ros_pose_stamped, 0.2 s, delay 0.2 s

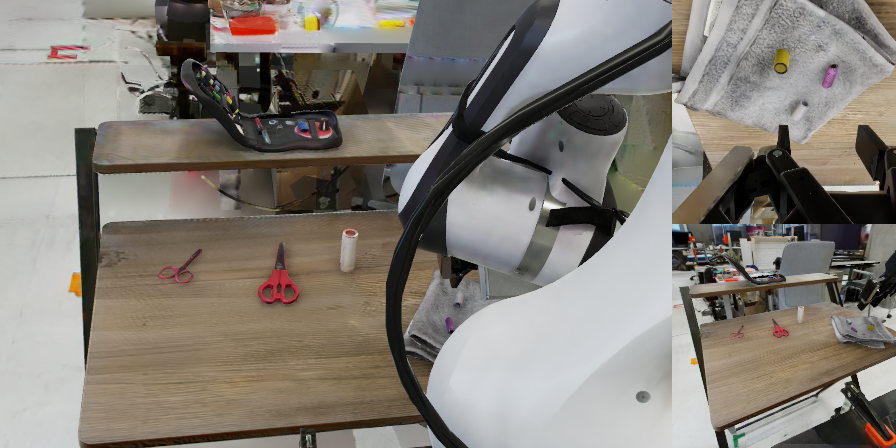R 542 -72 112, 47 5 -88, -8 100 1, 53. Camera -254 204 704, 83 -10 -54, -9 -99 5
pose: {position: {x: 0.5417, y: -0.0717, z: 0.1119}, orientation: {x: -0.036, y: 0.970, z: 0.016, w: 0.241}}
gripper: {position: 0.0529}

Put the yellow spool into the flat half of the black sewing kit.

pose: {position: {x: 0.5049, y: -0.1037, z: 0.0960}, orientation: {x: -0.042, y: 0.965, z: 0.013, w: 0.258}}
gripper: {position: 0.0524}
